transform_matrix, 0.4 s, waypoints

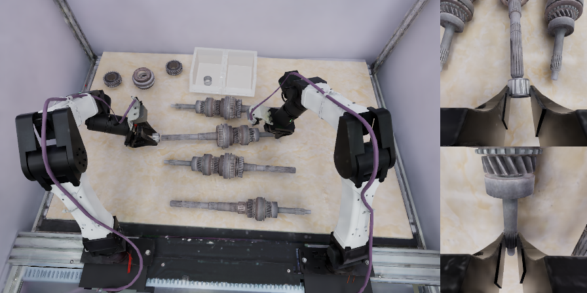R 401 -158 27, -3 38 -92, 99 14 2, 17. L 342 246 72, 10 -89 -45, -99 -13 2, 31. Camera -81 16 840, 46 2 -89, 4 -100 0
right matrix: -0.135 0.990 -0.030 0.401 0.914 0.136 0.382 -0.158 0.383 0.024 -0.923 0.027; gripper: 0.017
left matrix: 0.078 -0.991 0.105 0.342 -0.443 -0.128 -0.887 0.246 0.893 0.023 -0.450 0.072; gripper: 0.031

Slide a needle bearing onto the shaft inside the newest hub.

right matrix: -0.118 0.993 -0.028 0.399 0.920 0.120 0.372 -0.156 0.373 0.018 -0.928 0.030; gripper: 0.000
left matrix: 0.085 -0.993 0.086 0.346 -0.449 -0.115 -0.886 0.233 0.889 0.037 -0.455 0.071; gripper: 0.020
